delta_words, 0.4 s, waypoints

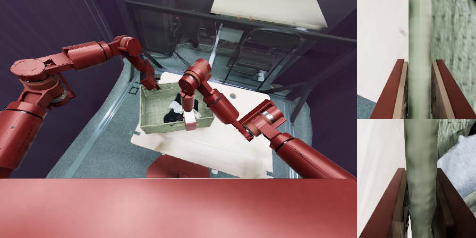R 52 570 257, 8 100 1, -14 0 99, 9. L -121 569 490, 37 93 4, 13 -1 -99, 10. Base. Head 0 64. Camera 701, 0 90 44, 100 0 0

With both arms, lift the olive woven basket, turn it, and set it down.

R right 0 tipaway 0 close 9 L right 0 tipaway 0 close 10 B504509523
